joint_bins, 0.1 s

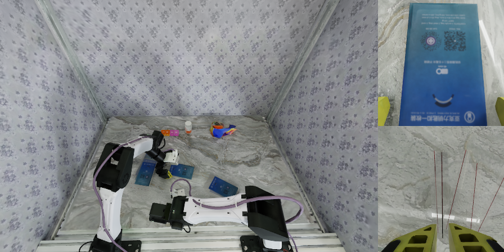R joints 79 111 77 -55 18 69, 119 37 40, 31 -3 -95, 16 -98 9, 9. L joints -18 125 86 -50 39 87, 354 86 14, -17 -60 -78, -97 25 2, 92. Camera -76 25 811, 68 -3 -73, -3 -100 1

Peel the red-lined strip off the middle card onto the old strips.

129 129 127 130 128 129 0 128 128 128 128 128 128 255
